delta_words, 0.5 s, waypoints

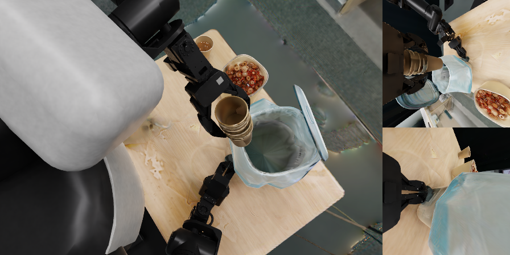R 133 1019 186, 45 54 71, 85 0 -53, 0. L 109 697 222, 54 72 -43, 72 -15 67, 68. Camera 1041, 0 95 30, 100 0 0

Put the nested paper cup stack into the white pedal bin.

R left 8 down 9 near 6 tipnear 1 tipleft 1 L right 94 down 25 near 26 tipaway 4 tipright 2 close 14
